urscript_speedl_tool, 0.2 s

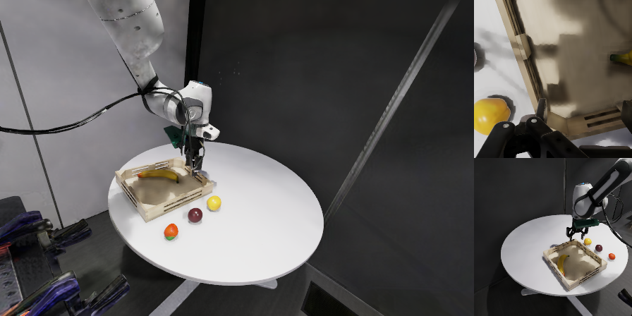R -113 417 663, -1 100 2, -51 -2 86, 78. Camera 532, 9 44 89, 98 -20 0

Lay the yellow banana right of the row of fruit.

speedl(in_tool([0.166, 0.216, 0.027, 0.02, -0.01, 0.90]), a=5)
rq_move(27)
